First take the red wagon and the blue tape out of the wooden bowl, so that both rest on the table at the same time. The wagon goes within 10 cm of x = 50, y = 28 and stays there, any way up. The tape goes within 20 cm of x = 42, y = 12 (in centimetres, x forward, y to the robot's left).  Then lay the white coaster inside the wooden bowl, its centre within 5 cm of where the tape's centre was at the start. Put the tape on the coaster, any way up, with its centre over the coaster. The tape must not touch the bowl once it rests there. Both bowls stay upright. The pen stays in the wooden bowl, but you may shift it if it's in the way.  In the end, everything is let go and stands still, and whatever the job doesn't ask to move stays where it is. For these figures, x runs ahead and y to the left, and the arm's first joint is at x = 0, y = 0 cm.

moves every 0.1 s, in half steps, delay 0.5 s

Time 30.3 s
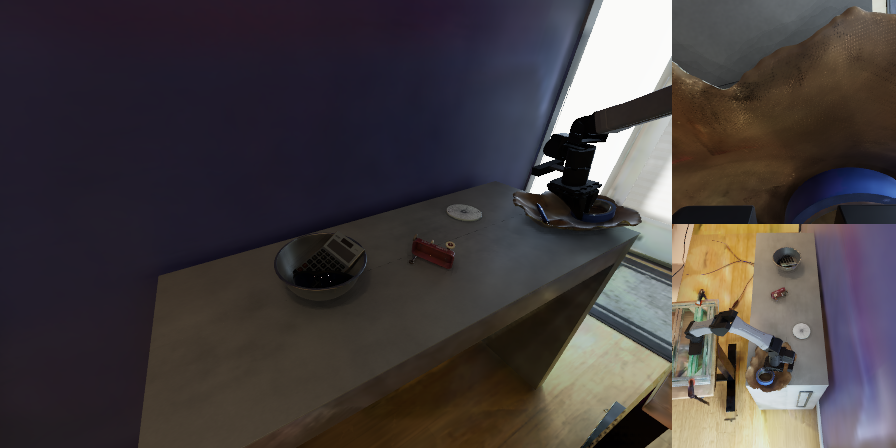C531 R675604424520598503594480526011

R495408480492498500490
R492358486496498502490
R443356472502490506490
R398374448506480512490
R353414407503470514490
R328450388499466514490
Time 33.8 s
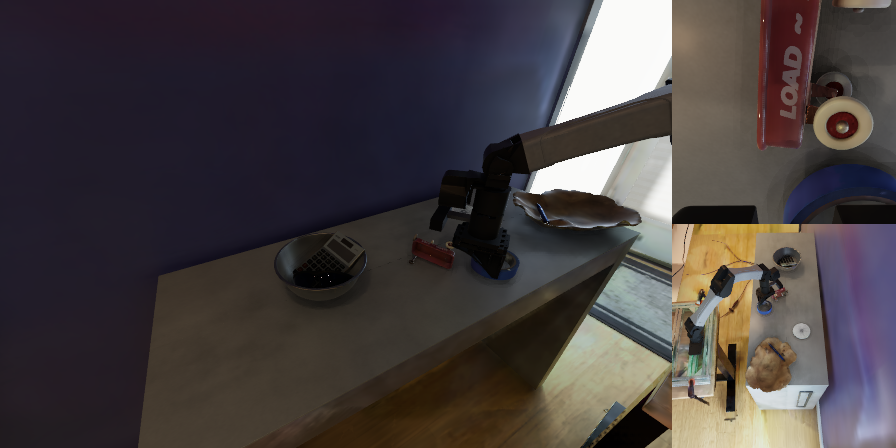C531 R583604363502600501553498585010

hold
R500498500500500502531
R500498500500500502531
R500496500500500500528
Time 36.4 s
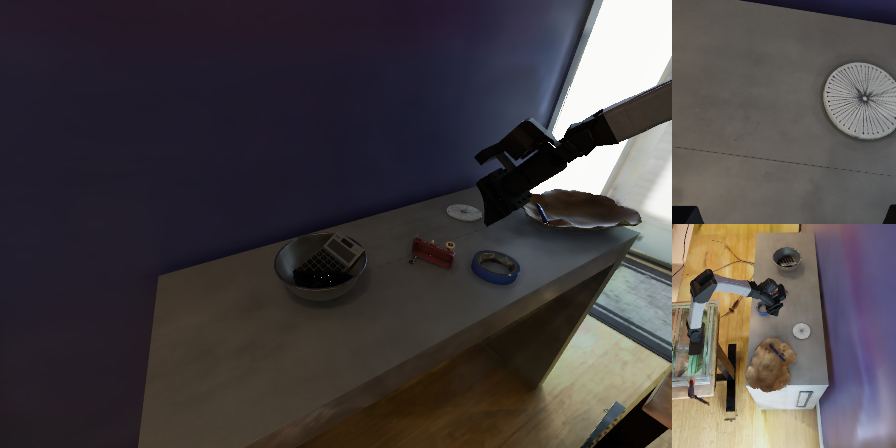C531 R596591407471572563586491550039

R506540512502506498500
R506518508504506498500
R506502508504506500500
R506500508506506500500
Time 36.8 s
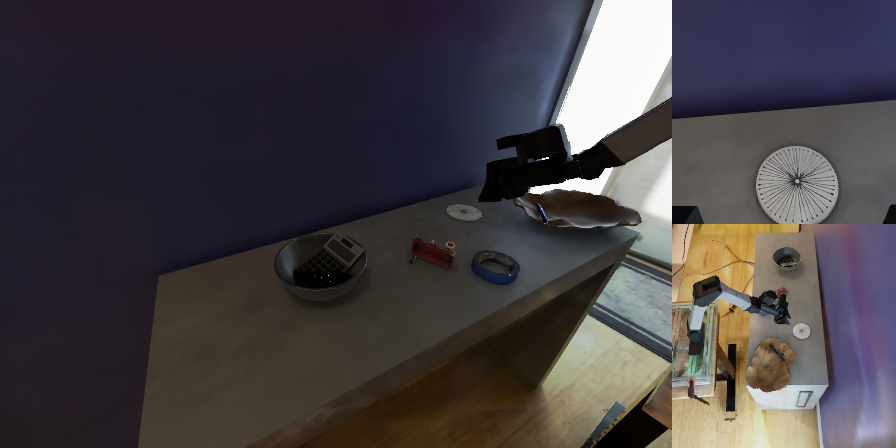C531 R600587428471543585595500532039

R506502506504506500500
R506502506504506500500
R506506504
R506508502
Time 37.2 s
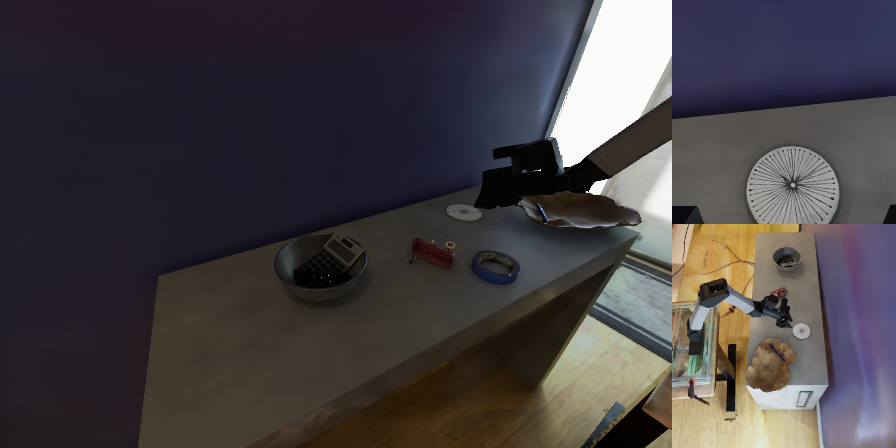C531 R600592428471544585595500532039

R504508500
R504506498
R502502498
hold
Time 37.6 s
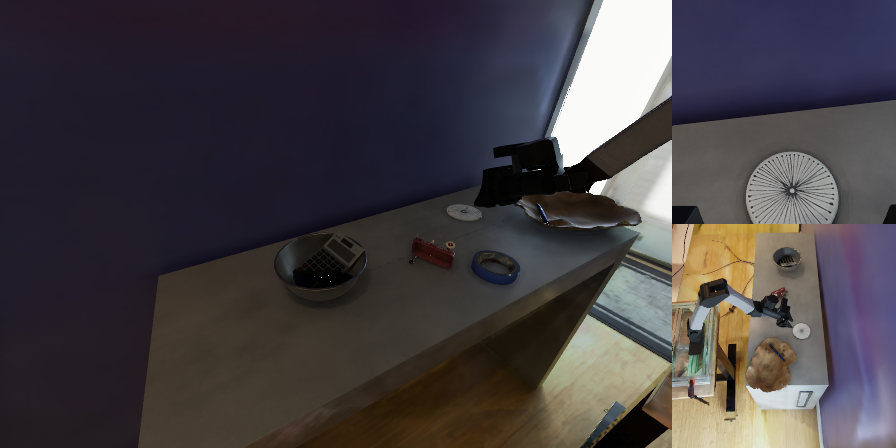C531 R601591429473542586595499531039

hold
hold
R500502498
R500502498
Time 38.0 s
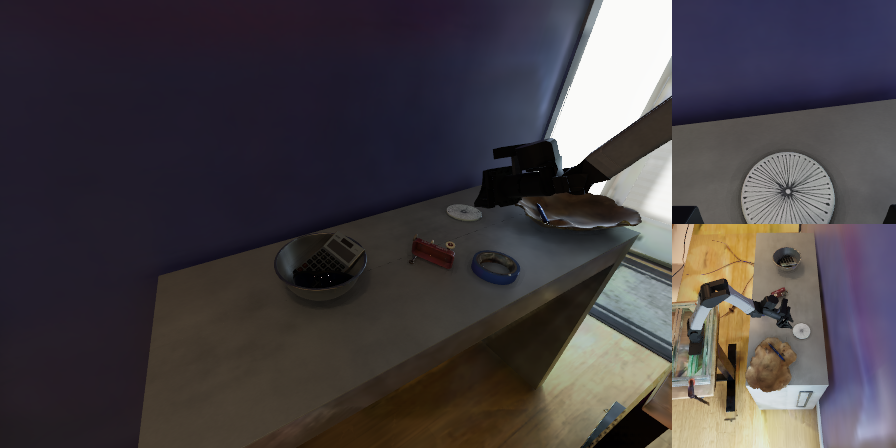C531 R601592430474542587596499529039

R500502496
R500502498
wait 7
R496508508498498498500
R493514520496496496500
R482522557496496496500
R471526591496496496500
R464522613498496498500
R462522615500494498500
R469534581500494496500
R478548547498494496500
R488552512494492492500
R492544500494492492500
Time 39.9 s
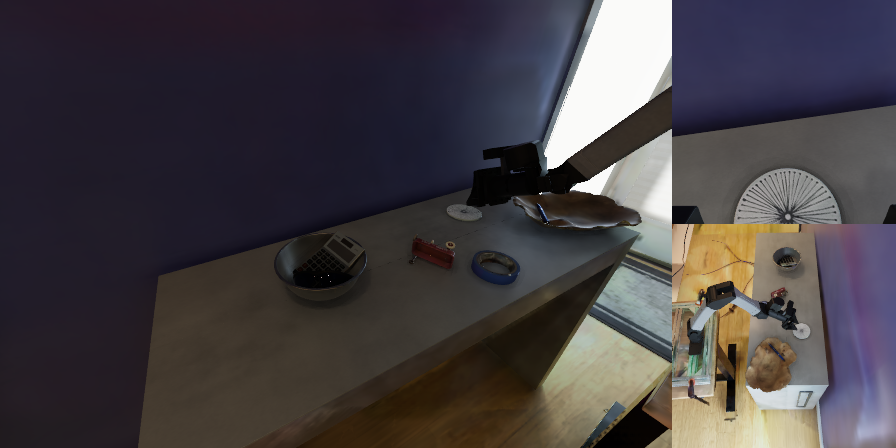C531 R598595442475542587596500527039

R494526502498494494500
R492510506500494498500
R490508506502494498500
R490510506502494498500
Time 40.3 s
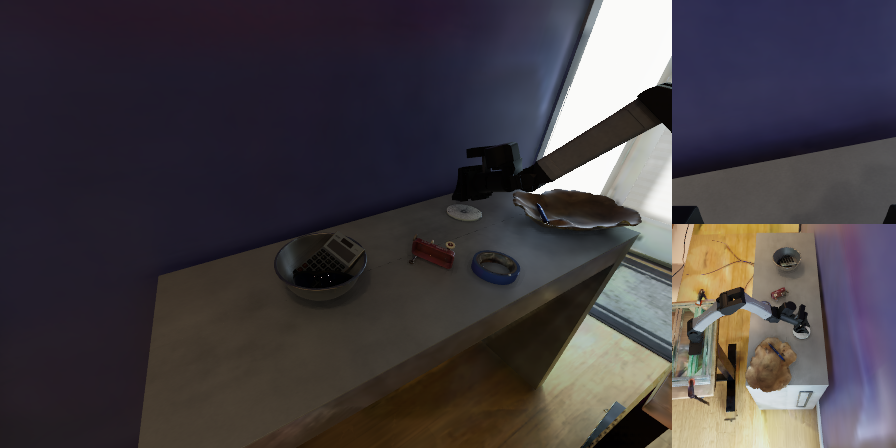C531 R595601453476541588596501526039

R492514506500494498500
R492516504500494498500
R492516504500494496500
R494518502500494496500
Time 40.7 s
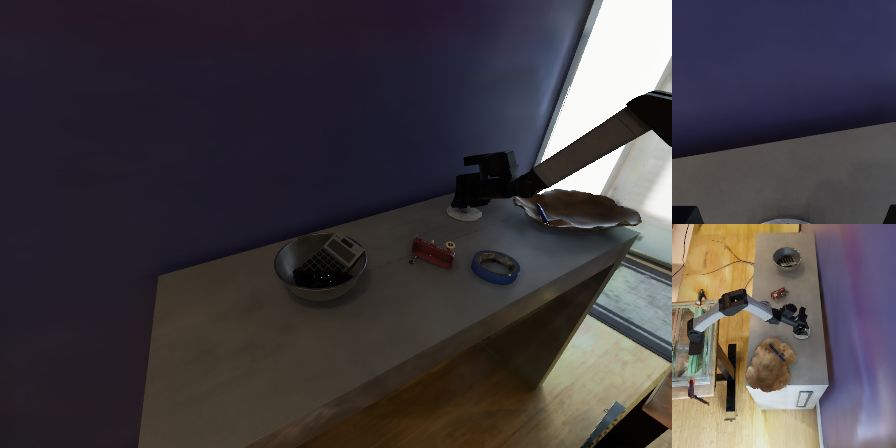C531 R595604453476543587596500527039

R494516502498494496500
R494516502498494496500
R494516500498494496500
R496516500498494496500
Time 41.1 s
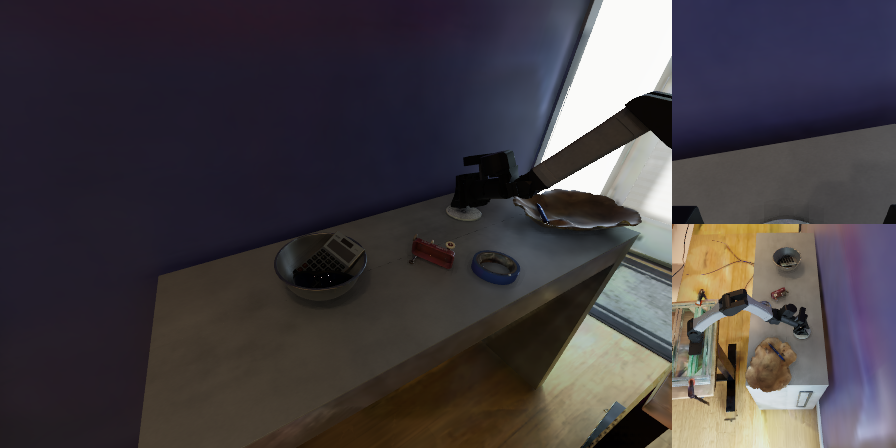C531 R595604453476542587596500527039

R496516498498494496500
R498516496498496496500
R500516496
R502516494
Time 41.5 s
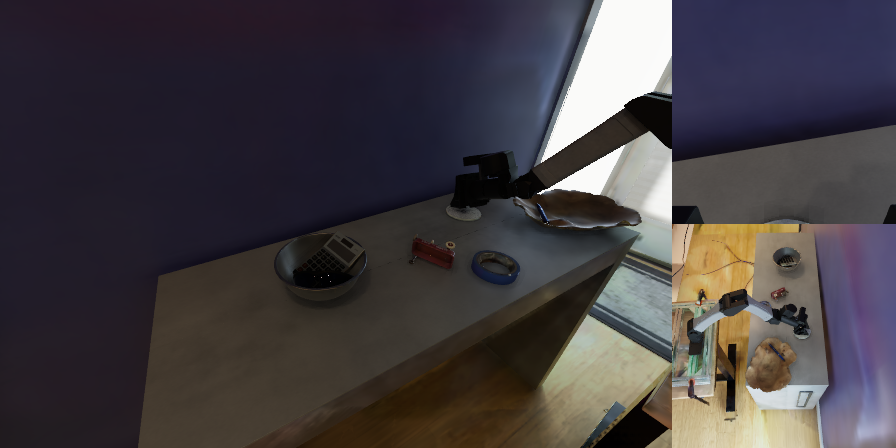C531 R594604454475542588596500527039

R504516494
R504516494
R504516494
R506512488
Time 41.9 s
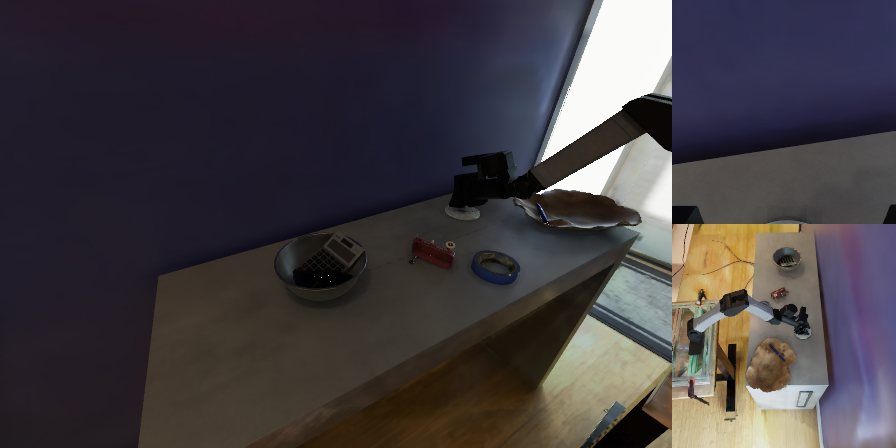C531 R593604454474541588596500529039

R507510484498500500500
R513508466
R518508447
R525508427
R533508415490504496500
R531508407490504496500
R529508405490504496500
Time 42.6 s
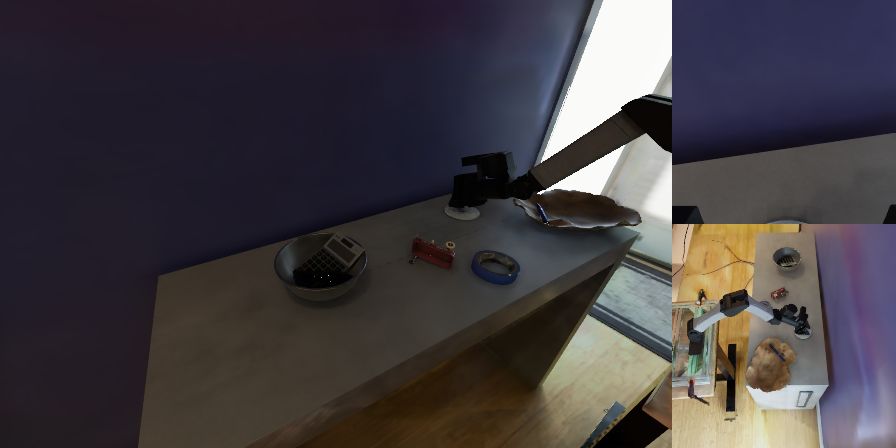C531 R593604454473539588596500529039

R529508403490504496500
R531508405490506496500
R533508405490508496500
R535508405490508496500
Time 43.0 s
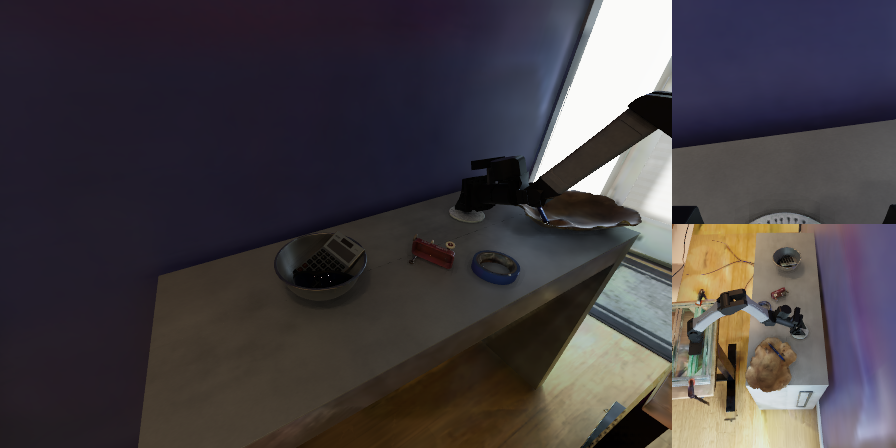C531 R597604446472537588595500530039

R537508405490508496500
R539508407490508496500
R539508409490508496500
R539508409490508496500
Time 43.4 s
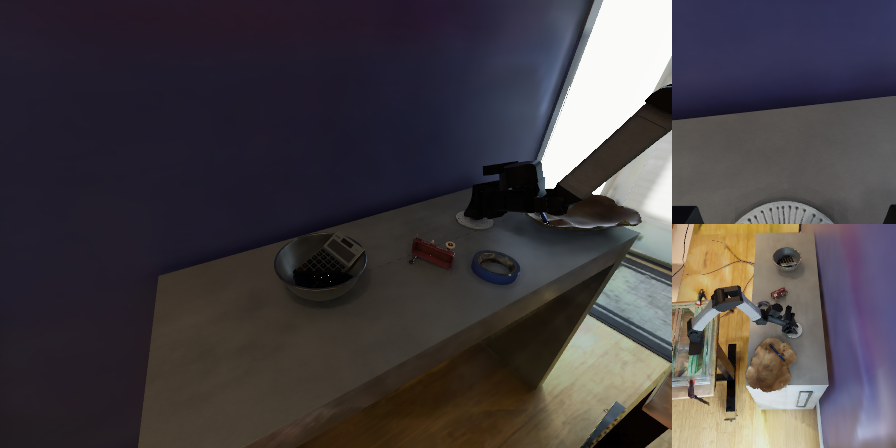C531 R600604435471538588595500531039

R541508406490508496500
R541508406490508496500
R543508408490508496500
R543508408492510496500
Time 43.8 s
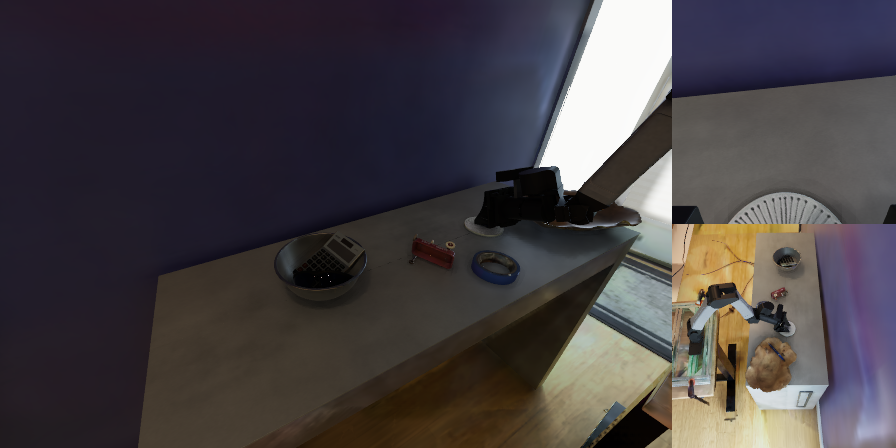C531 R603604423471539588595500531039

R545508408492510496500
R545508408492510496500
R547510410490510496500
R547510412490508496500
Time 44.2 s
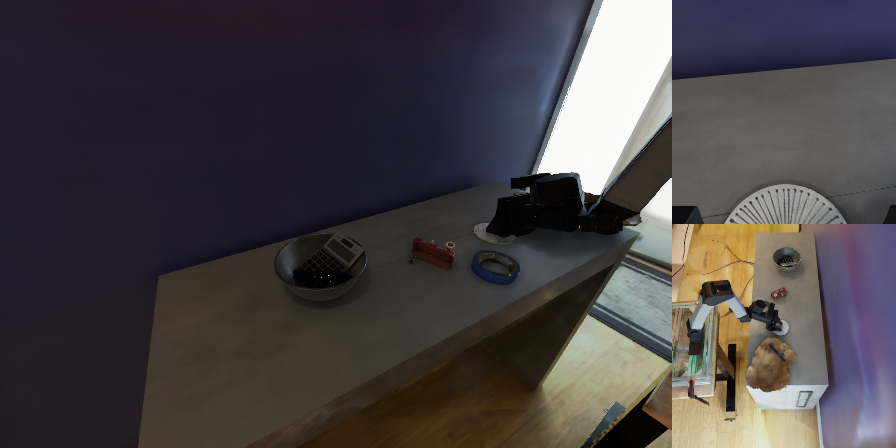C531 R606604412472540587595500531039

R547510412492508494500
R547510412492508494500
R543510420492508494500
R544510430492506494500
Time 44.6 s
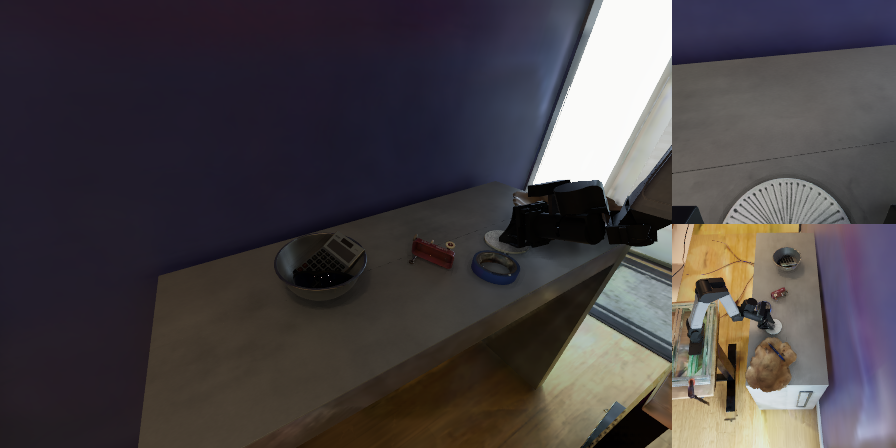C531 R609604400472540587595500530039

R538510447492506494500
R534510457492504492500
R531510467492504494500
R529510471492502494500
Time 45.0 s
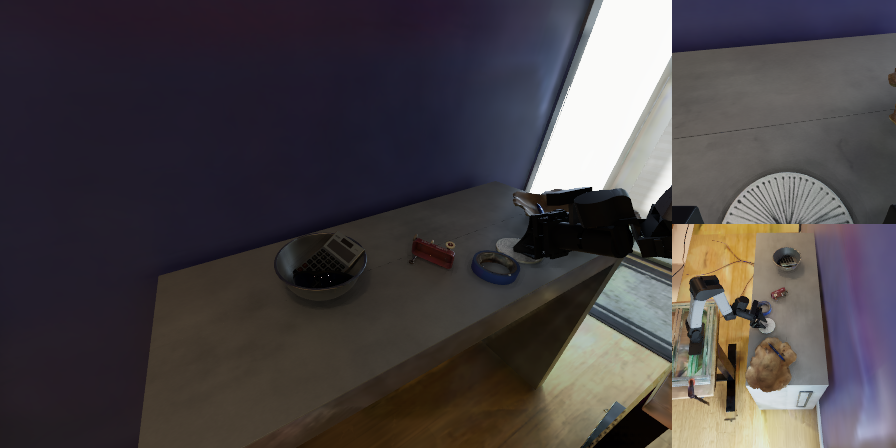C531 R613604389473541587596500529039

R527510475492502492500
R527510475492502492500
R527510477492502492500
R527510477492502492500
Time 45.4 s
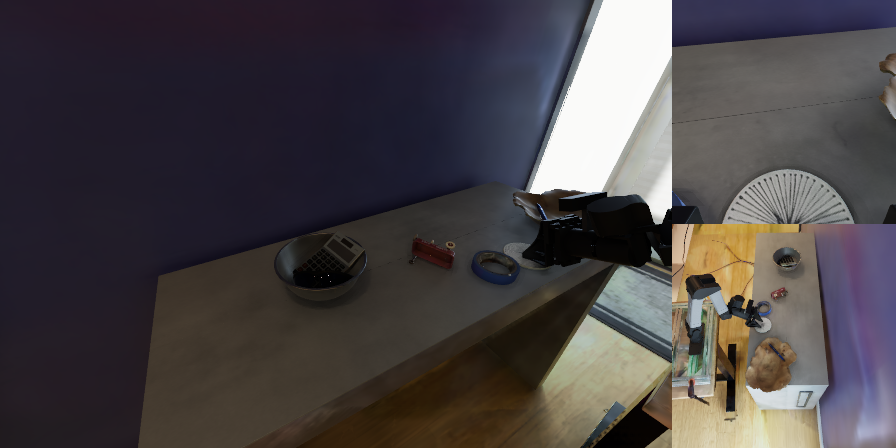C531 R614604385474541587596500529039

R525510477492502492500
R527510477492502494500
R529510471492504494500
R533508467492504494500
R540510455492504494500
R546508446492506494500
R550510440492506494500
R552510438494506494500
R550510442494504494500
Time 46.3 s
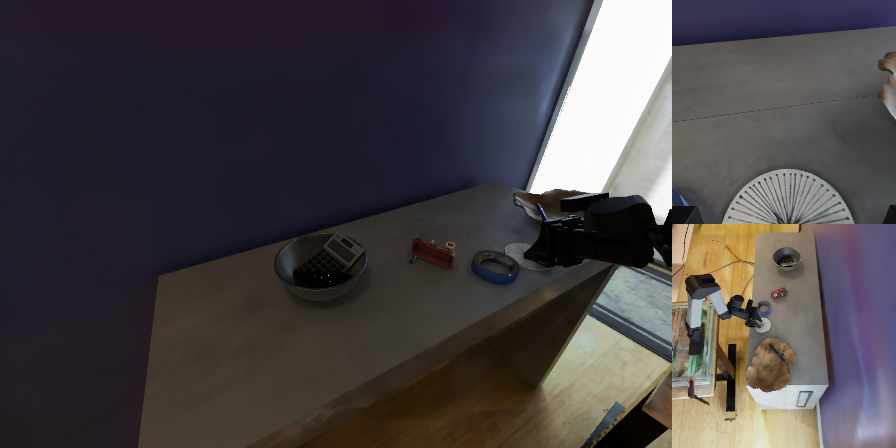C531 R614604384474541587596500529039

R548510446494504494500
R544510456494504492500
R541512465494502492500
R539508475492502488500
